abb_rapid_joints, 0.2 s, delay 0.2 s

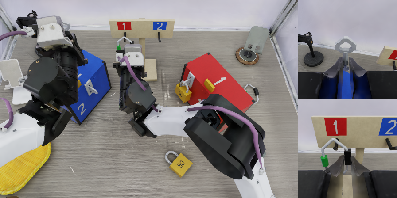R joints 50 128 74 77 48 -19, 455 35 214, 97 -1 26, -1 -100 0, 10. L joints -28 82 45 45 -36 1, 426 194 291, 98 14 12, 13 -99 9, 10. Camera 5 0 720, 48 -2 -88, -1 -100 2
T_ROB_R: MoveAbsJ [50.4,128.2,74.3,77.4,48.3,-18.9], vmax, fine, tool0;
T_ROB_R: g_MoveTo 10.2;
T_ROB_L: MoveAbsJ [-27.6,81.5,45.5,45.5,-35.5,0.8], vmax, fine, tool0;
T_ROB_L: g_MoveTo 9.8;

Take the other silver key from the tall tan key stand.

T_ROB_R: MoveAbsJ [49.0,129.4,76.2,75.8,46.4,-17.3], vmax, fine, tool0;
T_ROB_R: g_MoveTo 0.0;
T_ROB_L: g_MoveTo 0.0;
